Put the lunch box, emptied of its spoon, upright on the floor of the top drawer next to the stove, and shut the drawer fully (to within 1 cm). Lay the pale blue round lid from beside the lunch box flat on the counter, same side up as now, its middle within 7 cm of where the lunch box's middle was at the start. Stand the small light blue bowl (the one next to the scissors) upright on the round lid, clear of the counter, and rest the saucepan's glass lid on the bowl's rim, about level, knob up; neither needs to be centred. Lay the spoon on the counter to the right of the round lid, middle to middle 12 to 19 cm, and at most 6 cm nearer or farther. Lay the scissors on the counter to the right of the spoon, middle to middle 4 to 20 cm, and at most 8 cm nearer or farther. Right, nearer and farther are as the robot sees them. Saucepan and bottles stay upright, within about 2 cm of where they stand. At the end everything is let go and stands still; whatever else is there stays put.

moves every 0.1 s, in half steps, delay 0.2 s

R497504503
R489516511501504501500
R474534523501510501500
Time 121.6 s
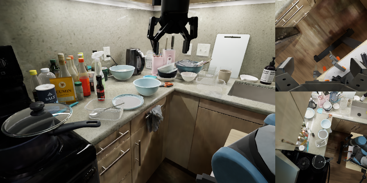C524 R526521372500600503599499517085

R462556532503516503500
R450576538501520504500
R440594539503522506500
R433608538503526506500
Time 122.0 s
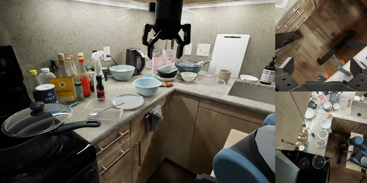C524 R521527377499600505599501510085

R429620531504528507500
R428632521503532508500
R429640508501532510500
R434642495501534510500
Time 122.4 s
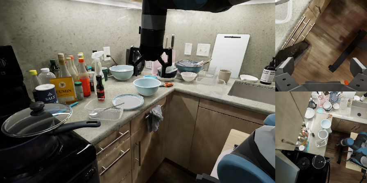C524 R509546384495599509600505493085

R439642481500534511500
R446640469500534511500
R456634459499532513500
R466624452499532513500
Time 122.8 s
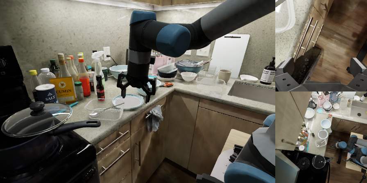C524 R497571384490599512595513473085

R476612445497530511500
R485600442496528510500
R490586442497524508500
R496570448497522508500
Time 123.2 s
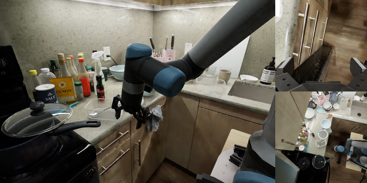C524 R490592376485598514587520454085

R500556455497518506500
R504540465496512504500
R504526476497506503500
R504514484
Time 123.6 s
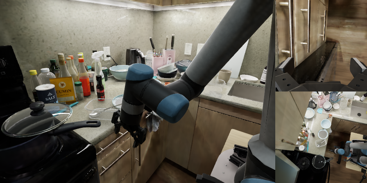C524 R489604368481597515579524443085

R503508492
R503506494
R504504496
R504504496
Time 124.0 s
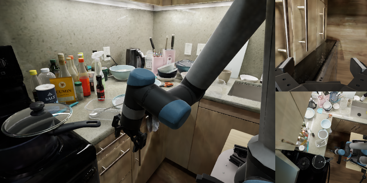C524 R489606366480597515577525441085

R504504496
R503502497
hold
hold
hold
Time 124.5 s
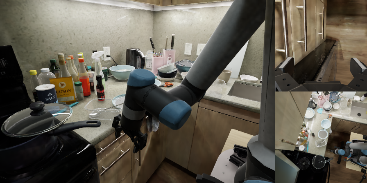C524 R489606366481597515577524441085

hold
R494506503503500503494
R489512508506500506494
R483518514508502511486
R482520515510502513491
R480522517510502513484
R480522517510500513491
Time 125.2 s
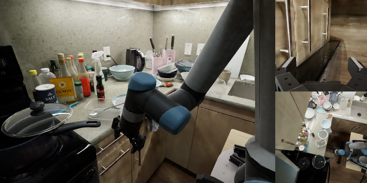C524 R487608367476595518576530442075

R480522517510500513484
R482522515510500513491
R483522517510502513484
R483522517510502513491
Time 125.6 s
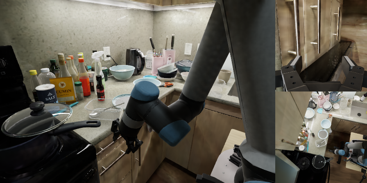C524 R483612370468592525573540444058

R482522518510500513484
R480522517510500513492
R479522518510500513484
R479520518510502513492
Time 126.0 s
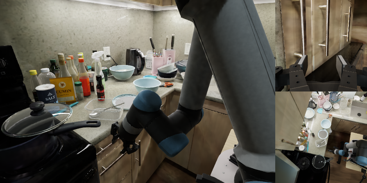C524 R480616373461587530569549447041

R479520518513500516489
R479518518514500520500
R479520518517500523500
R477518520518502524500
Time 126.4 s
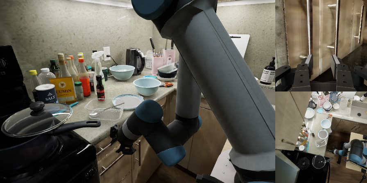C524 R476619376453581537564559451027

R477518520520502526500
R477518520521500527500
R477520520520500526500
R479520521520500526500
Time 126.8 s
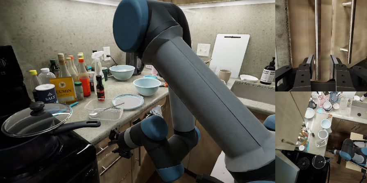C524 R472622380442567546553574458026

R480518520517500523500
R479518518517500520500
R482518515513500516500
R483516514510500513500
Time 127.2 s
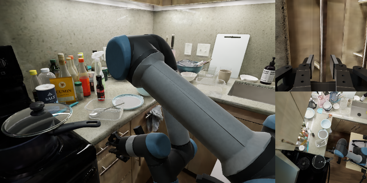C524 R468625383432552553541586468026

R491510508504500507500
R496504504
R506506497499502499500
R511508492496502496500
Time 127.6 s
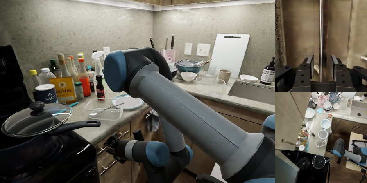C524 R466628385429544555535590473026

R520506486487500484500
R523502483480500474500
R523496483476500467500
R523498483475500466500
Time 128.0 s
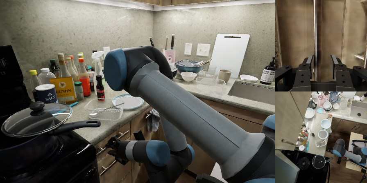C524 R468629383432551553540586469026

R524498482473500467500
R527500479473500467500
R528502480477500472500
R530504479480500474500
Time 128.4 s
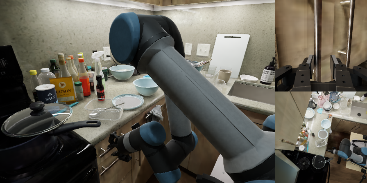C524 R472628380444571543556570456026

R531506477482500476500
R533508476482502476500
R534508475485500479500
R534510475487500482500
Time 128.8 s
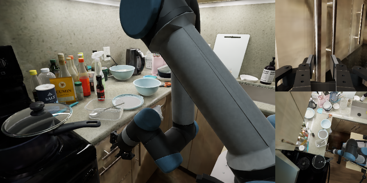C524 R476627377456583534566556449026

R534508475489500483500
R533506476489502486500
R531502477489500486500
R530502476492500489500
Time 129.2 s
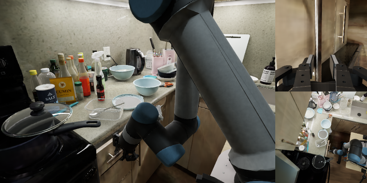C524 R481628373465590527571544445026

R528502477493500490500
R530502479494502491500
R530500479494500491500
R530500479494500491500
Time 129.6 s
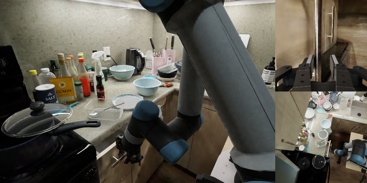C524 R486628369471593523573537443026

R526500480494500494500
R527500482496500496500
R527500482496500496500
R528500480497500494500
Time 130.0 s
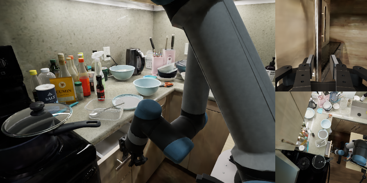C524 R491628365475595519575532442026

R528500480497502494500
R530500479497500494500
R527500482
R526500480497500497500
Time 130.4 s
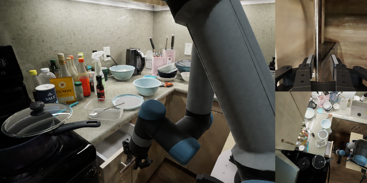C524 R496628362478596518576528441026

R526500480
R528500480497502497500
R528500480
R528500480497500497500
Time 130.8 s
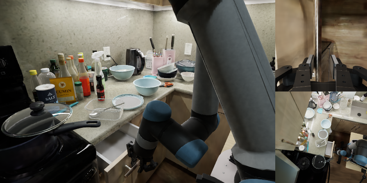C524 R500628358479596516576526441026

R524500482
R524500482
R527500482500500497500
R528502480
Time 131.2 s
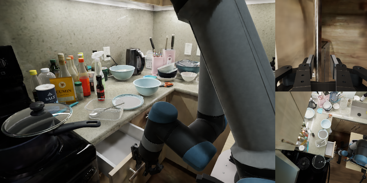C524 R505628355480597515576525440026

R528502480497500497500
R521502485
R520500486
R517500489
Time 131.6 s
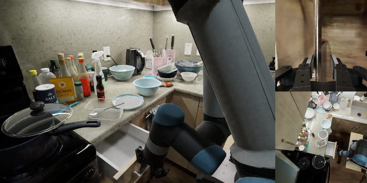C524 R509628351481597514577524440026

R517500489
R511502492
R509502494
R506502497
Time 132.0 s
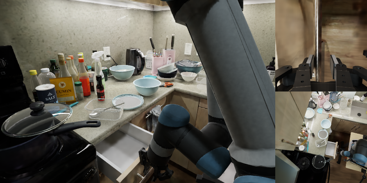C524 R512628349481597514577523440026

R501500501
R496500504
R499488501
R501476499
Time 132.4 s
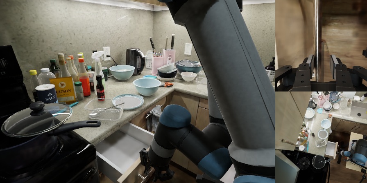C524 R512628349482597514577523440026

R504452499500500497500
R501438501
R483416517496500493500
R466406528493500490500
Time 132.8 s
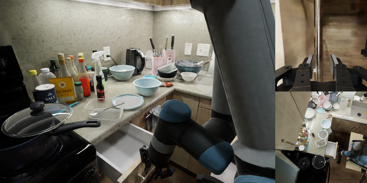C524 R513622348483598513577522440026

R449394542490500487500
R449394542489500486500
R446392545489502486505
R447392544490500484505
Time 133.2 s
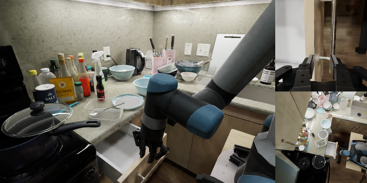C524 R507606353489599508578513439026

R457412537493500487506
R466432528493500490500
R482464515
R490484507
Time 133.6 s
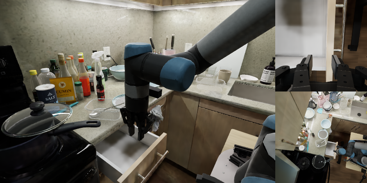C524 R499588360499600501579502439031

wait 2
R496498504500502500500
R484494515500510500500
R467488532500522500500
R450484549500534500500
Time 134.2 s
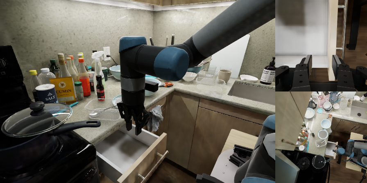C524 R497585362500600500578500438032

R436482563500542500500
R426482573500550500500
R418482582500556500500
R413486586500560500500
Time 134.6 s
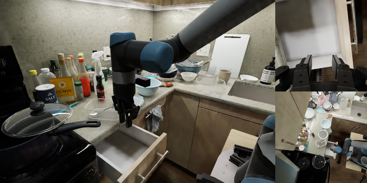C524 R488582370500600500563500423032

R412490587500562500500
R413494586500562500500
R418498582500560500500
R423502576500554500500
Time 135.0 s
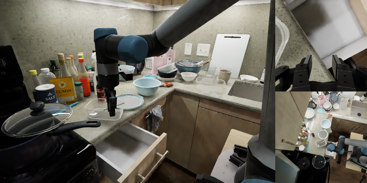C524 R472580386500600500530500405032

R435506568500548500500
R446506556499540499500
R460506542499532499500
R474504528500520500500
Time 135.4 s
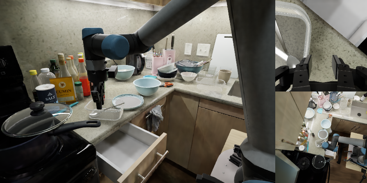C524 R458580399500600500497500400032

R489502514500510500500
R497502506
hold
hold
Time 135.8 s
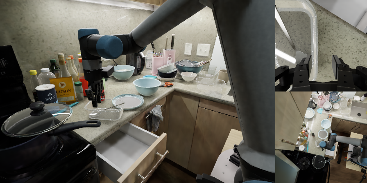C524 R454581403500600500486500401032

hold
R504508504
R507514507500498500500
R511522511
R513526513
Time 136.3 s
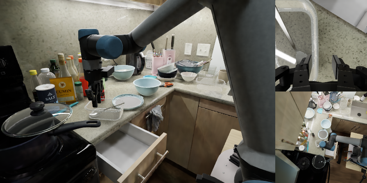C524 R454581403500600500485500401032

R511528509
R508530506
R506528503
R504528501
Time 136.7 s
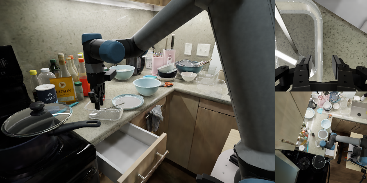C524 R456585405500600500486500401032

R503524500
R501524499
R501518499
R501516499
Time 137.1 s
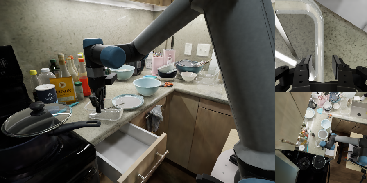C524 R457590406500600500486500401032

R501510499
R501508499
R501506499
R501504499
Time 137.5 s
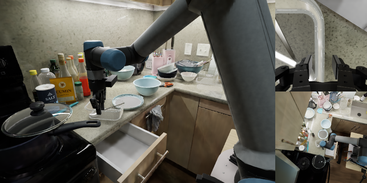C524 R457592406500600500486500401032

hold
hold
R500500500500498500468
R500500500500498500468
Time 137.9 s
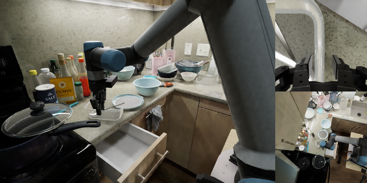C524 R457592405500600500486500401032

R500500500500500500470
R500500500500500500485
R500500500500500500493
R500500500500500500492
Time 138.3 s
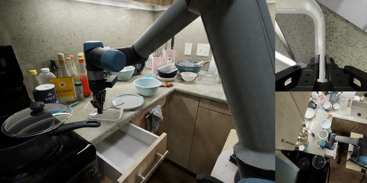C524 R457592405500600500487500401008

R500500500500500500492
hold
hold
hold
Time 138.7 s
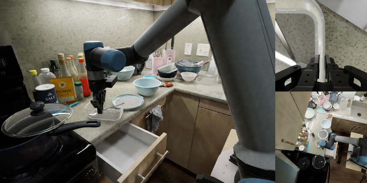C524 R457592405500600500487500401008

hold
R500492500
R500484500
R514464489500494500492
R526448480500486500493
R544434468501476501493
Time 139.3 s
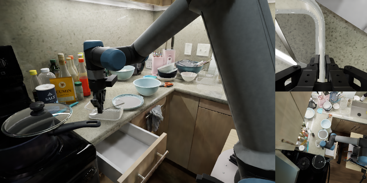C524 R457591405500600499487499401008

R552430462501472501493
R550442465501474501493
R538452473500480500493
R518474487500490500493
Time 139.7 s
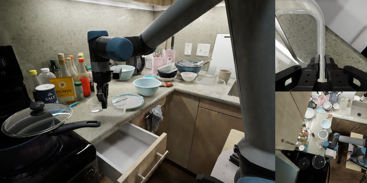C524 R465581399500600500501500400007

R507486496
R499496501
R499496501
R499496501
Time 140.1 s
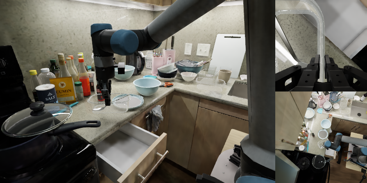C524 R468577397500600499508499400007

R500496503
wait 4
R503498497500496500493
R517500489500488500493
R535504476500476500493
R557510463500464500493
R569514454500452500493
R578518445500446500493
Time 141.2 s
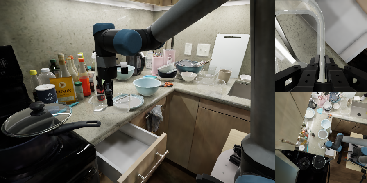C524 R472577394500600500517500402007

R584522440500442500493
R584524437500442500493
R584526437500442500493
R575526439500446500493
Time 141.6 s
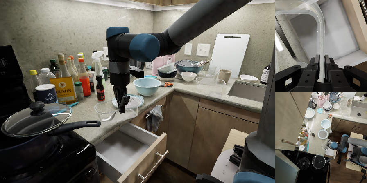C524 R486580384500600500549500413007

R564526448500454500493
R550522459500466500493
R533514473500478500493
R516506487500490500493
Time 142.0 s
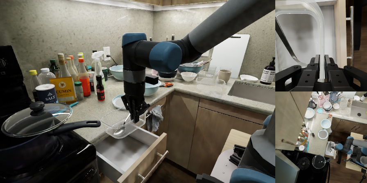C524 R499584374500600500575500433007

R504504496
hold
hold
hold
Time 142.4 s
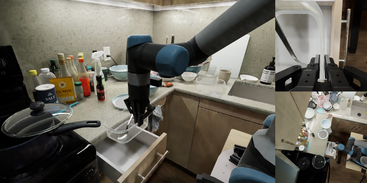C524 R502585372500600500579500439007

R501504499
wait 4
R500512500
R500524500
R500522500
R500522500
R500526500
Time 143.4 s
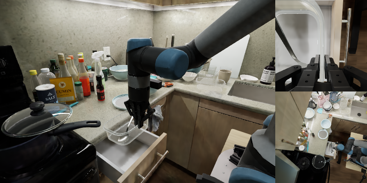C524 R502588371500600500579500439007

R500532500
R500532500
R500530500
R501530499
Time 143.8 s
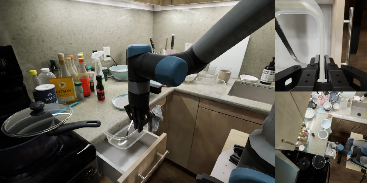C524 R502592372500600500579500439007

R501530499
R500532500
R500532500
R500532500
